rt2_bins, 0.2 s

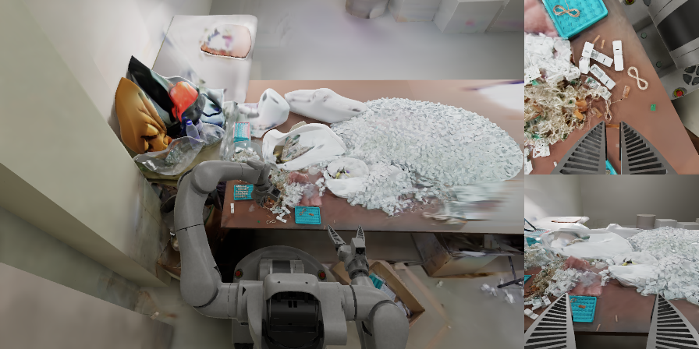R 349 -260 198, 92 0 -39, 0 -100 -1, 119. L 536 94 69, 8 -1 -100, -87 49 -8, 19. Camera -131 50 1296, 57 3 -82, 2 -100 -3

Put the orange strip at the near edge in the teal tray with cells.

0 128 128 128 128 128 128 1 138 135 126 127 127 137 219
